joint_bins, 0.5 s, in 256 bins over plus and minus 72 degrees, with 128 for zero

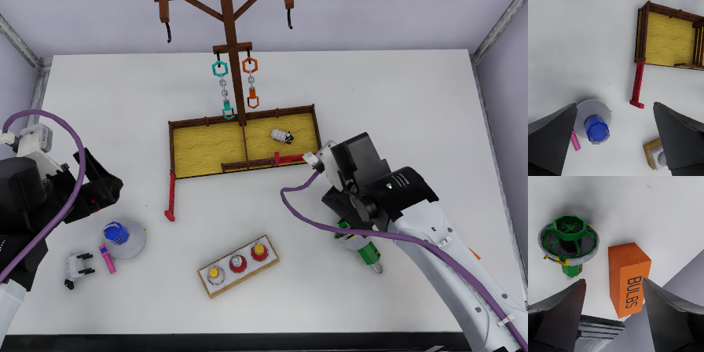R joints 24 89 74 -57 14 -24, 304 -230 150, 37 -11 -92, 65 -68 34, 64. L joints -1 67 54 -28 3 -22, 327 287 193, 76 -5 -65, 20 -93 31, 87. Camera 68 -35 899, 37 2 -93, 0 -100 -2

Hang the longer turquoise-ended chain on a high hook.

152 136 136 162 153 148 144 128 128 128 128 128 128 255
